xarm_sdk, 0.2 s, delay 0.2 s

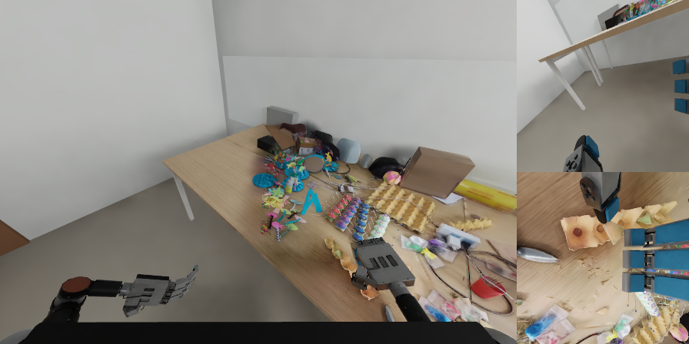R 407 -379 73, 0 -25 -97, -84 52 -14, 18, tips -98 -67 135, -92 -100 129, -64 -112 122, -38 -127 118. L 457 433 -92, 88 28 -37, 28 -96 -5, 144, tips -104 36 147, -157 205 127, -127 221 126, -95 235 127. Base. Camera 123 1 729, 81 0 -58, 0 -100 0
right.set_servo_cartesian([407.4, -379.5, 73.5, -172.0, -12.0, -123.4])
right.set_gripper_position(106)
right.move_thumb(-98.4, -67.2, 134.8)
right.move_index(-92.0, -100.5, 128.8)
right.move_middle(-64.0, -112.2, 121.5)
right.move_ring(-38.3, -127.4, 117.8)
left.set_servo_cartesian([457.0, 432.5, -92.5, -172.2, -67.8, 8.9])
left.set_gripper_position(847)
left.move_thumb(-104.1, 35.6, 147.1)
left.move_index(-157.0, 204.7, 127.0)
left.move_middle(-126.6, 221.2, 126.2)
left.move_ring(-94.5, 234.6, 126.8)
base.move(0.0, 0.0, 0.0)

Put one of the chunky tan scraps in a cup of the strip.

right.set_servo_cartesian([407.7, -379.5, 60.1, -171.9, -12.0, -123.2])
right.set_gripper_position(105)
right.move_thumb(-98.3, -67.0, 134.9)
right.move_index(-92.0, -100.5, 128.9)
right.move_middle(-64.3, -112.7, 121.9)
right.move_ring(-38.5, -127.8, 118.1)
left.set_servo_cartesian([457.0, 432.6, -92.5, -172.2, -67.8, 9.0])
left.move_thumb(-104.5, 35.6, 147.1)
base.move(0.0, 0.0, 0.1)
